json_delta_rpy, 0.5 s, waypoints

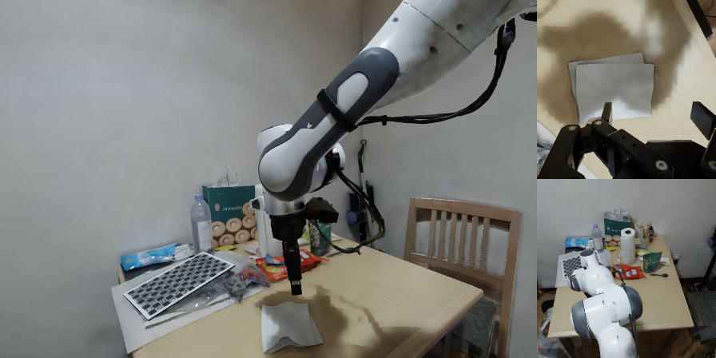R 587 111 152, -7 -6 -100, -80 60 2, 88. Camera 170 464 474, 81 -57 -15, -58 -81 -5

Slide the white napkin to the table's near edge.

{"arm": {"position": {"x": 18.8, "y": 1.2, "z": -1.2}, "rotation": {"roll": -0.7, "pitch": -0.7, "yaw": 3.0}}}
